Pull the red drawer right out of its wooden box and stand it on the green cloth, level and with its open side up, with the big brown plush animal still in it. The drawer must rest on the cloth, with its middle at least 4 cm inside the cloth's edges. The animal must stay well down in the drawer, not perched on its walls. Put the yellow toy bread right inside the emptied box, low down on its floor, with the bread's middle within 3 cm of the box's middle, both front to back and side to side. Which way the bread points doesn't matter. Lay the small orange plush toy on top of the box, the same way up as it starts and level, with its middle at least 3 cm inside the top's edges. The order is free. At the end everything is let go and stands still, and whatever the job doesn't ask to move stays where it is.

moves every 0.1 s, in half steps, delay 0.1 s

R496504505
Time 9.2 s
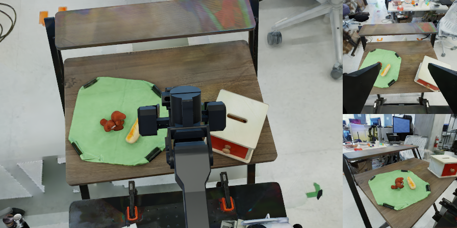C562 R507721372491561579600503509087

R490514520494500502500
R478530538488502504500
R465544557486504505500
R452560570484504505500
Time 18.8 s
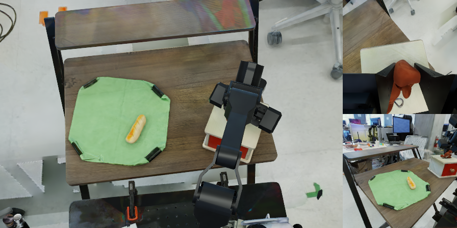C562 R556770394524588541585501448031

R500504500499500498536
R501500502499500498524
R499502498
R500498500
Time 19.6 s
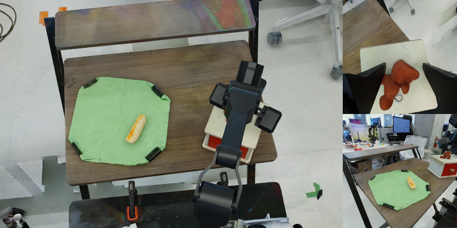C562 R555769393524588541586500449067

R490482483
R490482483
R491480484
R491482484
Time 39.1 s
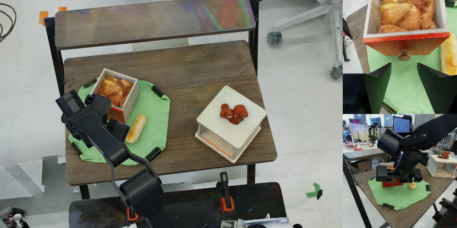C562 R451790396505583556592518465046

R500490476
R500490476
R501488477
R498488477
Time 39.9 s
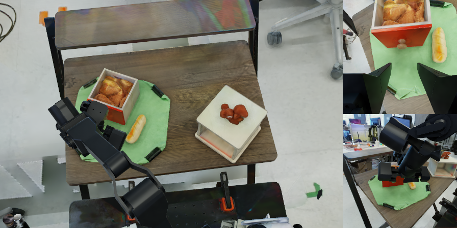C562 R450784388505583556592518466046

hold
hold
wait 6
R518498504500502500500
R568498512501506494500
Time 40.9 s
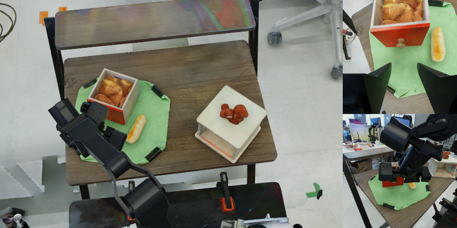C562 R450784387505583556592518465046

R635496516500512490500
R685496510501516484500
R709498489499518481500
R710504469499518481500
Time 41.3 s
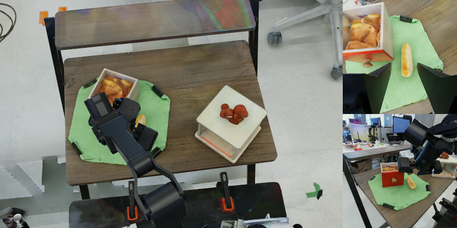C562 R478783389516582555590511457046

R685506453497518482500
R644508450497514485500
R586506462497508492500
R534502485
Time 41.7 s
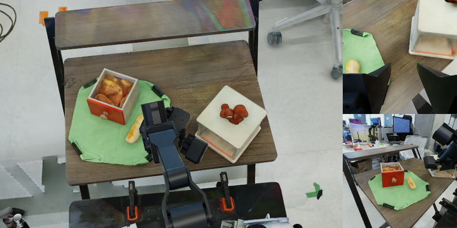C562 R512783380530581551585501448046

R506500498
hold
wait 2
R505506504502502499500
R509514509500504500500
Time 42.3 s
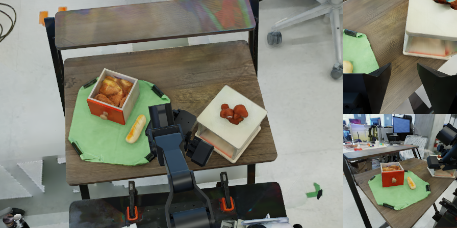C562 R514783379530581551585501448046

R514522512
R514520512500504500500
R514520512500504500494
R511520512500504500494
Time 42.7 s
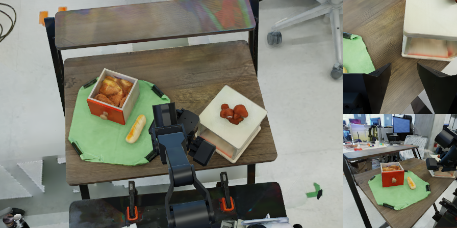C562 R516787381532581550584501445044

R514520512500504500500
R514520512500504500500
R515518514499504498500
R513520515499504498500
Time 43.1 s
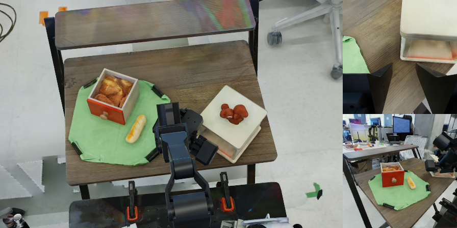C562 R519791384533581549582501443041

R515516517500504500495
R516514515500504500495
R517512517500504500500
R515512517500504500500
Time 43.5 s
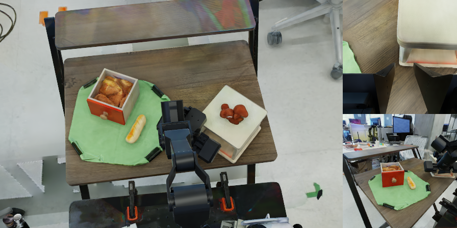C562 R522794387535581548580501441034

R512510516
R509506513
R509504509502502499500
R506504505
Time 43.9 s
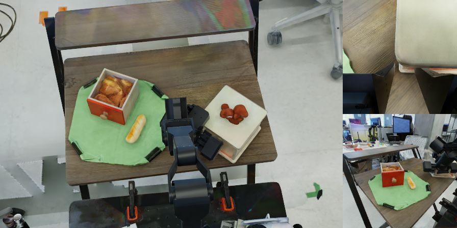C562 R524796389535581547579501439035

R504502502500502500465
R504500502500502500465
R500500500500500500480
R500500500500500500493
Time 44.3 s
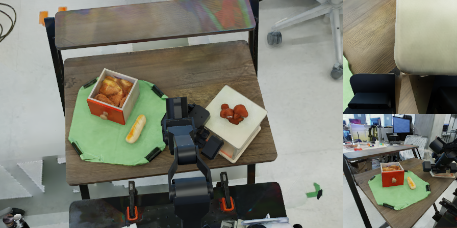C562 R524797390536580548579501439007

R502500499500500500493
R502502499500500500493
R502500496500498500493
R504500495499496498493
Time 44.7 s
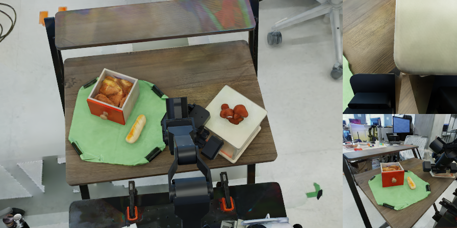C562 R524797390536580548579501439007

R505500489499490498493
R506498488500486500493
R510502483500482500493
R512502479499478498493
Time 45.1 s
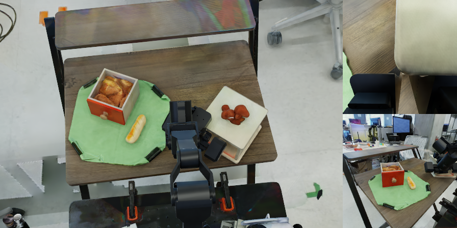C562 R525797388532580550583501445007

R514502478499478498493
R514502478499478498493
R511500485500480500493
R512500486500482500494
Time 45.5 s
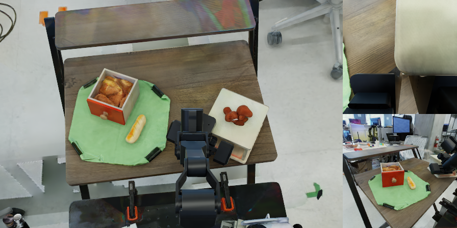C562 R528797384525581554590501457007

R509500491502488499494
R507502493502492499494
R503500498500496500527
R502500499500498500527
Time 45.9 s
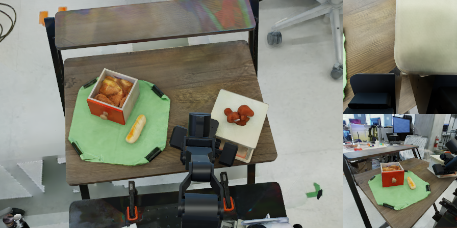C562 R530797383520580556594501465009

R500500500500500500524
hold
hold
hold
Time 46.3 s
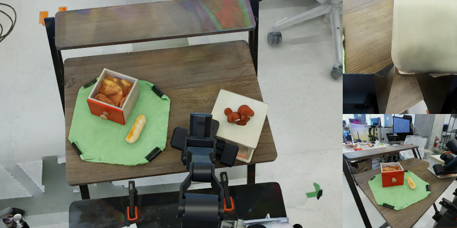C562 R530797382520580556594501465034

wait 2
R497496492
R494492485
R495494486
R494492485
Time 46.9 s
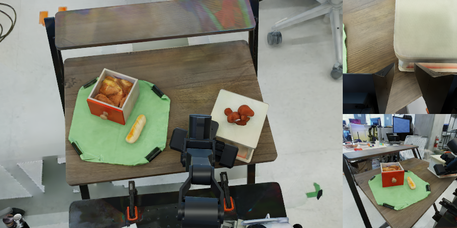C562 R529796381520580556594501466034

R493488480
R492486479500500500508
R492484481500500500508
R493484480500500500514
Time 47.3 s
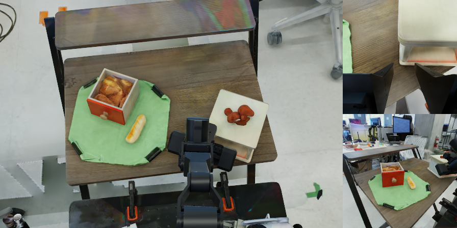C562 R528793377520580556594501466040

R494482482500502500508
R494482482500500500514
R495480484500500500508
R496488491500500500506
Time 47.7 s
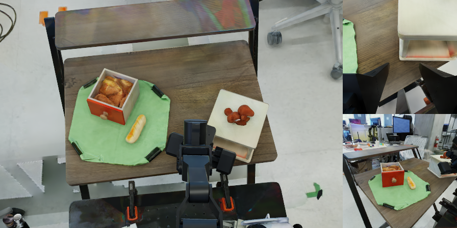C562 R526790374520580556594501465058

R498494497
hold
hold
hold
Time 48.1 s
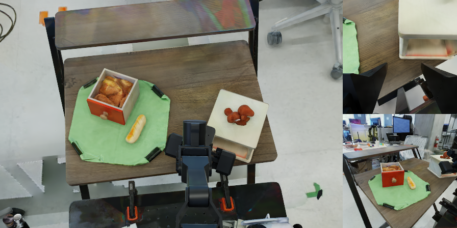C562 R526789373520580556594501465061

R490500507
R454498526502498503500
R407496545505498506500
R365498553505498511500
R339498550507498513500
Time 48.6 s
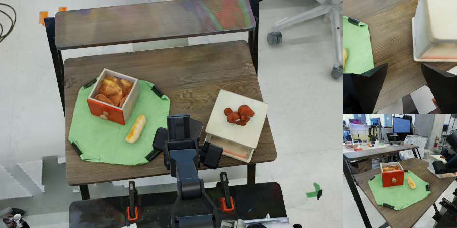C562 R514788379518580558594504466061

R325500538507496513500
R330502521508496511500
R356502505507498510500
R408504500505498506500
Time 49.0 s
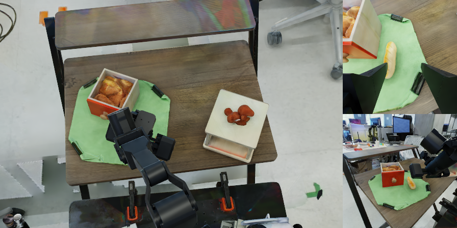C562 R481789385510578562594512469061

R462502498
R494502499
hold
hold
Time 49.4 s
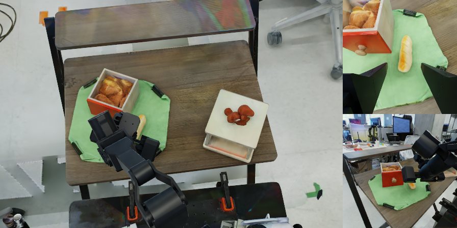C562 R473790385509577563594514469061

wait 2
R501508504
R501518509
R504522512
R503524510
R503524510
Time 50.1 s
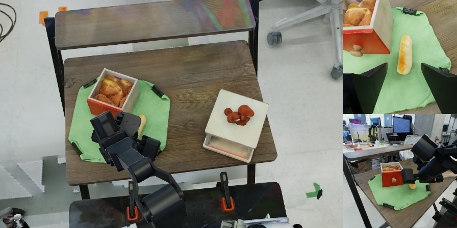C562 R473793386509577563594514469061

R501524509
R500514507
R501510504
R501512504
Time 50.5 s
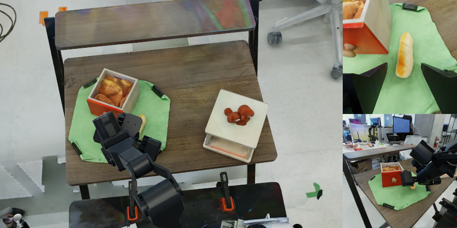C562 R474797388509577563594514469061

R499510506
R500510503
R498504501500500500495
R500504500500500500495
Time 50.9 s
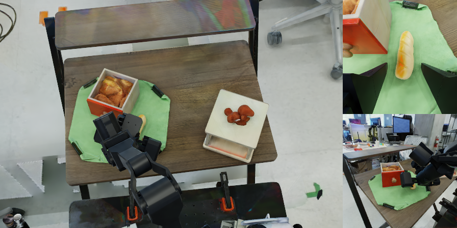C562 R474798388509577563594514469059

R498500501500500500490
R501500502500500500490
R500502500500500500490
R500500500500500500490
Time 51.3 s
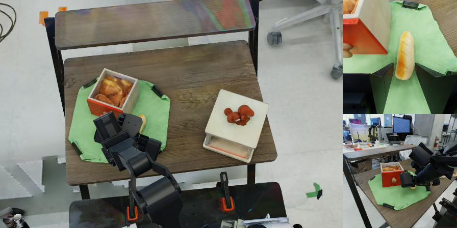C562 R474798389509577563594514469041

R497502500500498500490
R500500500500500500490
R500500500500500500495
R500500500500500500490
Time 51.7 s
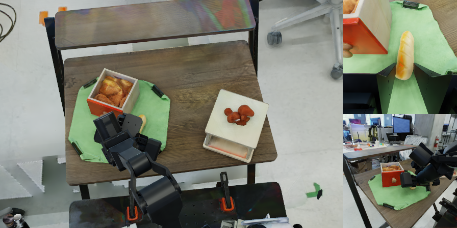C562 R474798389509577563594514469028

R500500500500500500490
R500500500500500500495
R502502499500500500490
R500500500500500500495
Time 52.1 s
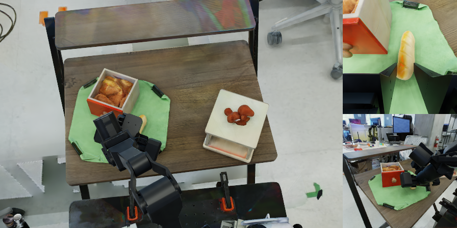C562 R474798389509577563594514469026

R499500498500500500495
R500488500500500500495
R503480500500500500505
R500472500
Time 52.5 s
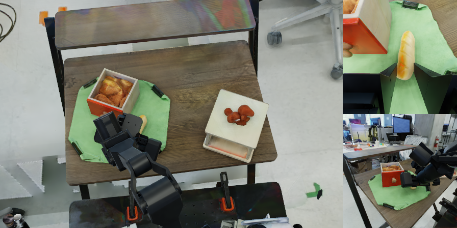C562 R474798388509577563594514469026

R498470501
R500470500
R500470500
R498482501
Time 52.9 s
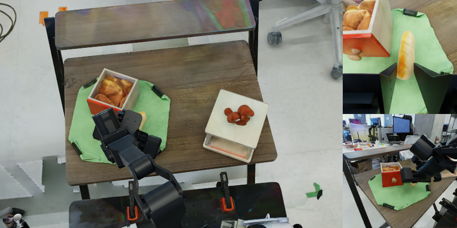C562 R474792388509577563594514469026

R498494501
hold
hold
R512494496499502498500
R547484483498506497500
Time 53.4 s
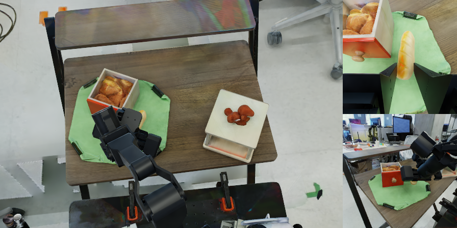C562 R474790388509577563594514469026

R592474463498510494500
R629470439497514490500
R645474417495516489500
R645482400495518489500
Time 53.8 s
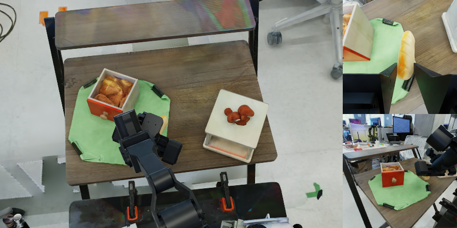C562 R493785380517578561592510462026

R632494392495518489500
R608504397493516490500
R579508418495514494500
R546506447498508497500
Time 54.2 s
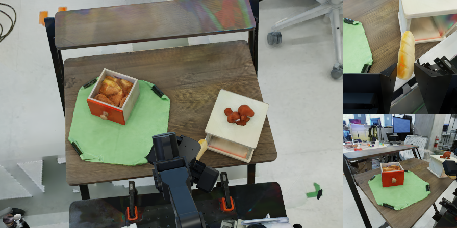C562 R518783360529579555587502451026

R518504477
R502500496
hold
hold
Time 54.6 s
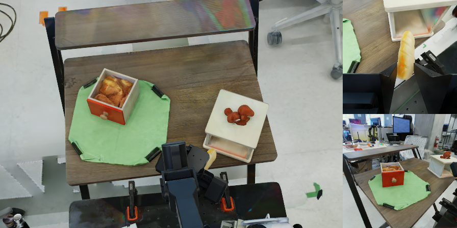C562 R521783355531579554586501449026

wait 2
R507504507
R516506515500496497500
R520506520
R518506519500494500500
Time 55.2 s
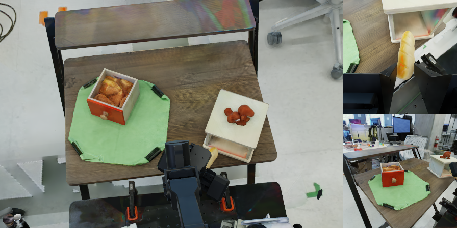C562 R523784357531578554587500450026

R517506520500494500500
R515506521501494502500
R517506520502494499500
R518504522
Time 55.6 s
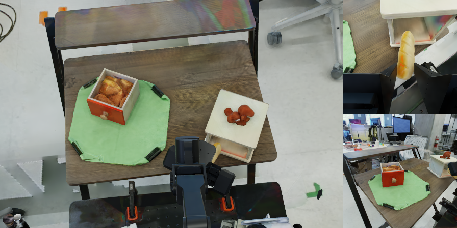C562 R527786361528578556589501454026

R517506520502494499500
R515504521502494499500
R515506521502494499500
R517506520502494499500
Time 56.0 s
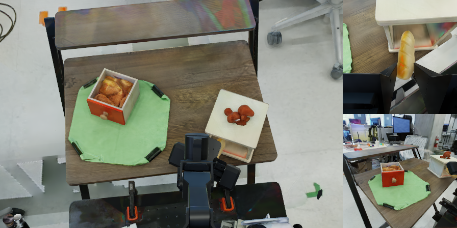C562 R530787365527578557590501457026

R518508519502494499500
R517506520503494498500
R517506520505496496500
R517506520506496498500
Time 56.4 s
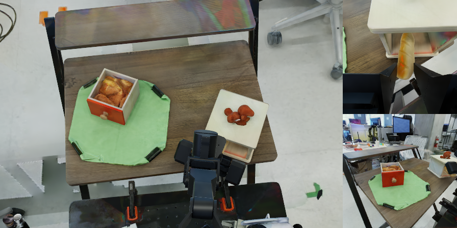C562 R534788368526576560592500460026

R517508520508494497500
R518508519508494497500
R518508519508496497500
R518510519509496496500
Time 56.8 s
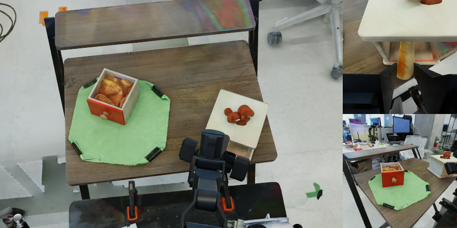C562 R537790372525573564593501464026

R516510518511496495500
R516508518511496495500
R516508518512494496500
R517510520514494495500
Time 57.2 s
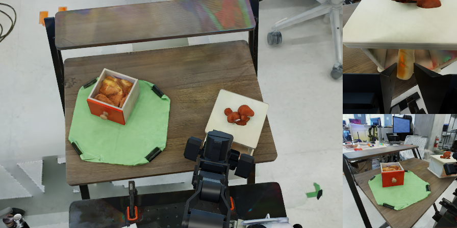C562 R541792376525567570594500466026

R516512515514496495500
R516510518515496494500
R512510513514496495500
R510508510511498495500
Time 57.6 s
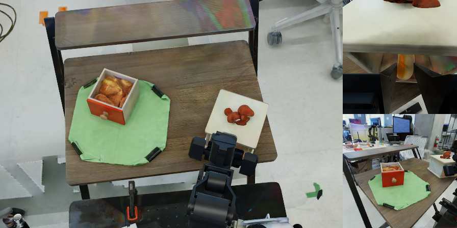C562 R544794380525557578595500469026

R506506508508498497500
R505504506
R501502502502498499518
R500502500502500499518
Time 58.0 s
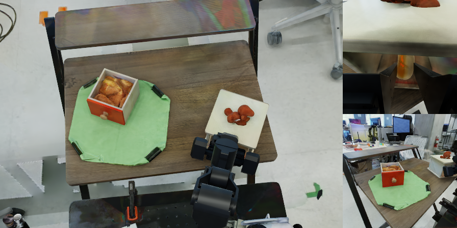C562 R545794382525554580595500470028

R500504497500500500511
hold
hold
hold
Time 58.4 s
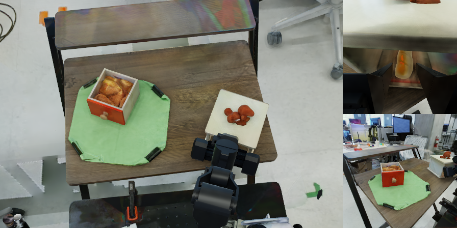C562 R545795381525554580595500470041

hold
R498492494
R495486486
R492484481
R492486479
